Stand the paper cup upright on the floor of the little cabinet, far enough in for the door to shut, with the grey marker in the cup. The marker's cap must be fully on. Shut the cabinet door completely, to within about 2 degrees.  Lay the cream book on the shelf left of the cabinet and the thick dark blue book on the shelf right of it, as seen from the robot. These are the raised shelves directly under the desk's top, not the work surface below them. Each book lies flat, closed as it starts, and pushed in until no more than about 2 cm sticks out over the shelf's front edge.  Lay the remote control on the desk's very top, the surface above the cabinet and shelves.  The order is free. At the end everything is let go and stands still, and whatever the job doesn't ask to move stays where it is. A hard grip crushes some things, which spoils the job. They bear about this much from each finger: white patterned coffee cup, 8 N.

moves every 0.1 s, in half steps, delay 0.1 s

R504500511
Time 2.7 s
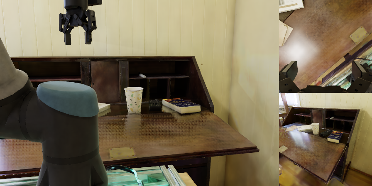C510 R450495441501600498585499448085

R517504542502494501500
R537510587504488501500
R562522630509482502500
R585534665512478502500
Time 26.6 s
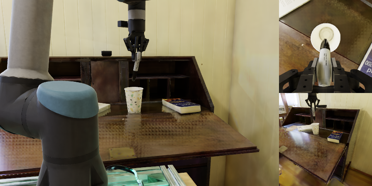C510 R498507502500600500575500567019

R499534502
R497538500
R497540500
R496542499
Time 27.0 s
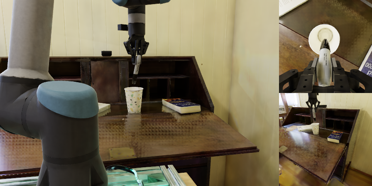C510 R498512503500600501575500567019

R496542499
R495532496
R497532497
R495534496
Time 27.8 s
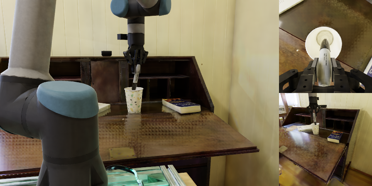C510 R497522504500600501575500567019

R494544498
R495532496
R494532498
R495534496
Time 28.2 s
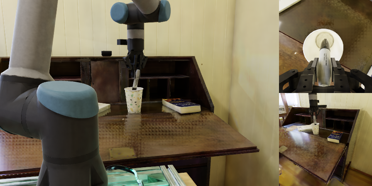C510 R497527505500600501575500567019

R494544498
R494544498
R493544497
R493542497
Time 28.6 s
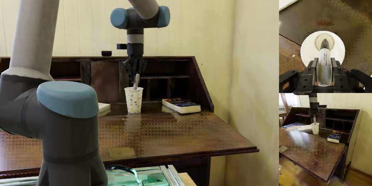C510 R497533505500600501575500567019

R493542497
R495532496
R497520495
R497512495
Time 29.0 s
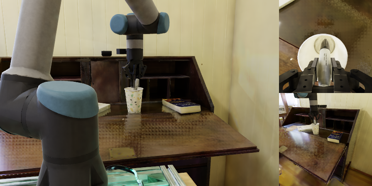C510 R496537506500600501575500567019

R497510495
R497510495
R498508493499500502517
R498506496500500500517
R498504496500500500517
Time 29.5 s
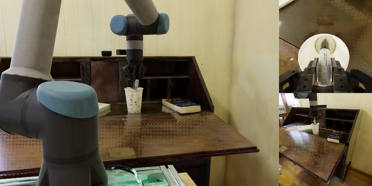C510 R496538505500600500575500567022

R498500499500500500511
hold
hold
hold
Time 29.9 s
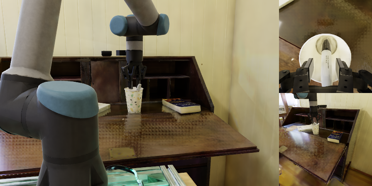C510 R496539505499600500575501567036

hold
hold
hold
hold
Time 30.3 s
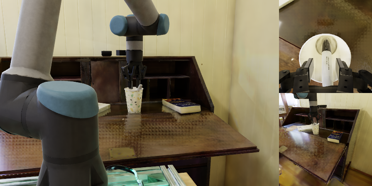C510 R496539505500600500575500567036

R502460501500500500540
R502420501500500500540
R502386501500500500540
R502386501501500498537
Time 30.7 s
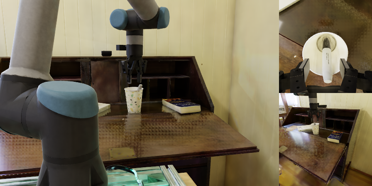C510 R496531505499600499575501567054

R502424501501500498525
R500466503501500498514
R500496503
hold
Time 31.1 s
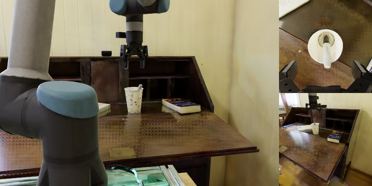C510 R496519505500600500575500567085

hold
hold
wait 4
R503502503500504500500
R514508514500512500500
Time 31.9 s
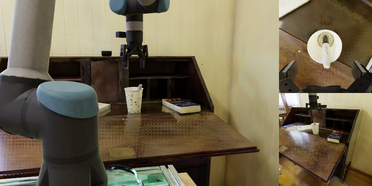C510 R496519505500600500575500566085

R533514529503522500500
R555522547504534498500
R571530558507544498500
R587538568507554498500
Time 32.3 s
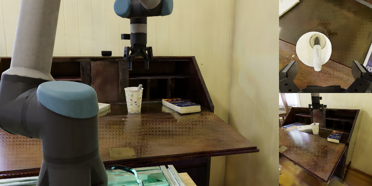C510 R502521511501600502584498555085

R598546572508560499500
R609554575508566499500
R616562573510570500500
R619566569510572500500
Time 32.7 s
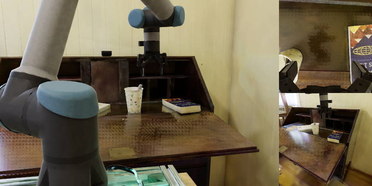C510 R520529524503600506598496520085

R622570563512570502500
R618572557512568502500
R613572551512564502500
R602568542509560502500
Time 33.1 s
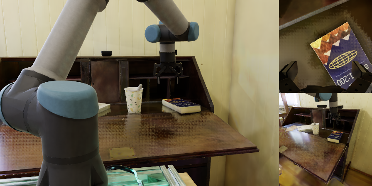C510 R541542535506599511597496476085

R592562533509552502500
R576554523507542501500
R557542515507532501500
R536528509504520501500
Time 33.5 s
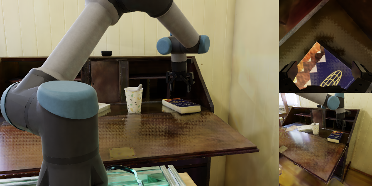C510 R556552541509599513585499447085

R517514504502510501500
R507504501
hold
hold
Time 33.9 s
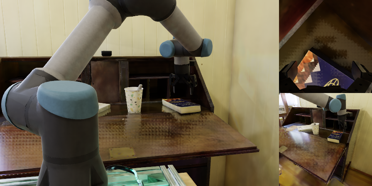C510 R559554542510599514582500442085

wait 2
R501512506
R499522514
R496528520
R496528520
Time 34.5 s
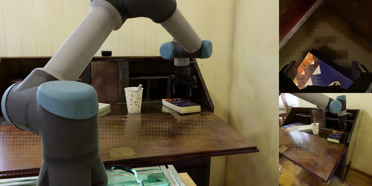C510 R559556543510599514581500442085

R496524517
R497526513
R497528507
R498534506
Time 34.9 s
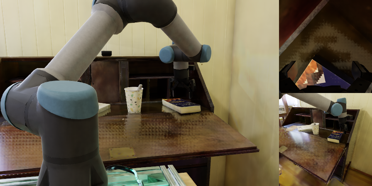C510 R559561546510599514581500442085

R497536503
R496534502
R490522490
R485516477
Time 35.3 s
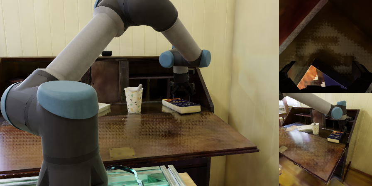C510 R559565547510598514581500442085

R485510477
R492504475
R496500471
R496498463
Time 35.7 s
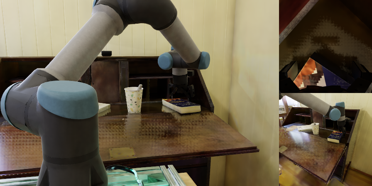C510 R557567543510598514581500442085

R496498463
R496498463
R496498461
R496498463
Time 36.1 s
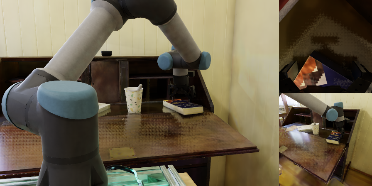C510 R557567537510599514581500442085

R495498465
R495500465
R496498463
R497498462
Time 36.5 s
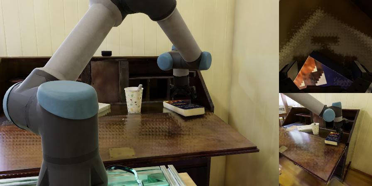C510 R557567532510598514581500442085

R496498461
R495500462
R495500465
R495498465
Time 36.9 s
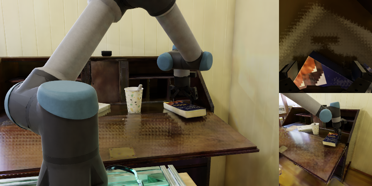C510 R557567526510598514581500442085

R496498463502498501500
R495498462
R495500462504498501500
R495498462
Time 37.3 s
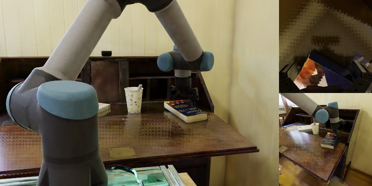C510 R556567520510598515582501443085

R495498462
R495498465502500501500
R495500465504498501500
R495500465509498502500
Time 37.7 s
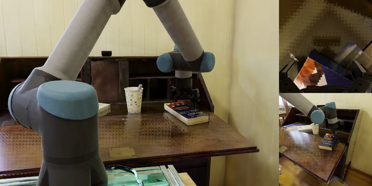C510 R556567514509598517582502443085

R493500464509498502500
R493500464509500502500
R493502464506500502500
R495502462509500502500
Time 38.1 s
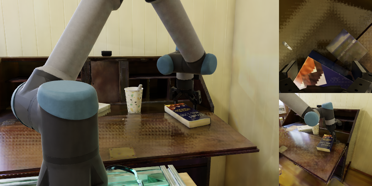C510 R556567509508597522582506444085

R493502464509498502500
R493502464506498502500
R493502464
R493502464
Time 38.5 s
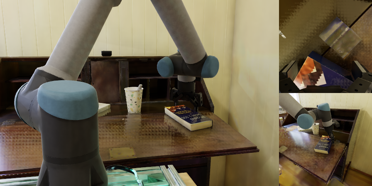C510 R555568503507596526583509444085

R492504462501498498500
R493504464
R493504461503498500500
R495502465
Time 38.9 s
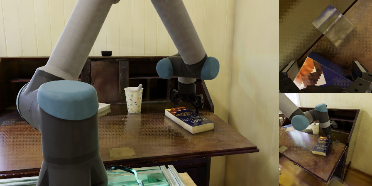C510 R555569497507596527583509445085

R492504465
R492504465
R492504462500498500500
R493504461
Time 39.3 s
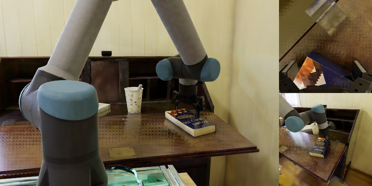C510 R554569491507596528583509445085

R493504464
R492504462500498500500
R492504465
R492504465
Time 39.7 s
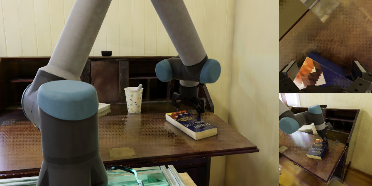C510 R554570485507596528584509446085

R492504465500498500500
R492504462
R492504462
R492504462500498500500
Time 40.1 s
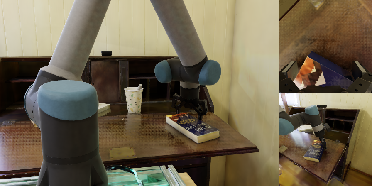C510 R554571480507596528585509447085

R491504464
R492504465
R492504465500498500500
R492504465
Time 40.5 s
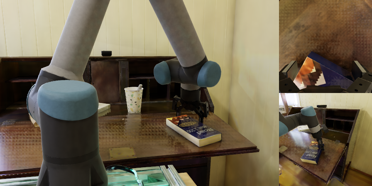C510 R553572474507596528585509448085

R491504464500496500500
R491504464
R492504462
R492506462500498500500
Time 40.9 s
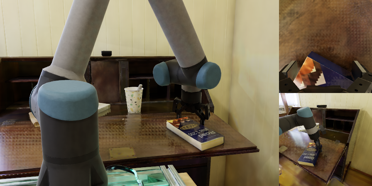C510 R553572468507596528586509450085

R491504467
R491504467500496500500
R491504467
R492506462
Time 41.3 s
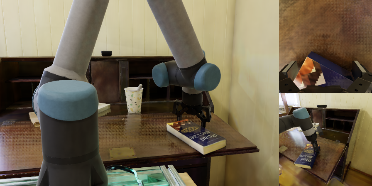C510 R552573463506596528587509451085

R491506464500498500500
R491504464
R491504464500496500500
R491504467
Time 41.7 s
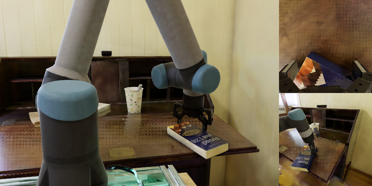C510 R552574457506596528587508452085

R492504478
R492502491
R497460497
R501418498
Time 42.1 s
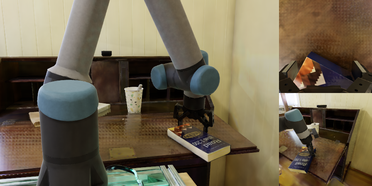C510 R551574454506596528588509453085

R504382488
R505380478
R505378468
R507378469
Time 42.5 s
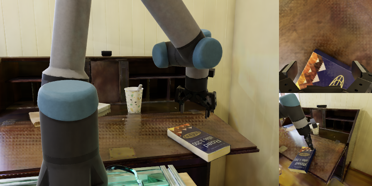C510 R552555451505596528588509453085

R504420480
R502464491
hold
hold
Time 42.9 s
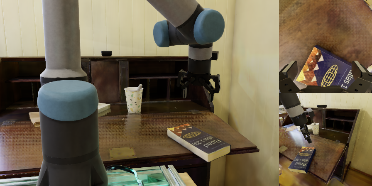C510 R553543448506596528588509453085

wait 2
R498504496500498503500
R498514483501498508500
R499526466503494515500
R498538449506492521500
R493548435510490526500
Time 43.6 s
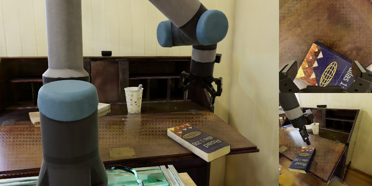C510 R553545444500596530588514455085

R487554425513490531500
R482552421521492535500
R479546421531494535500
R477536424539498532500
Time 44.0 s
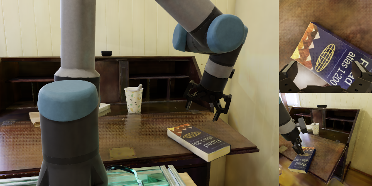C510 R552553431481590538586534463085

R480526430544502528500
R483514435548508523500
R490504440552512519500
R496494445552518512500
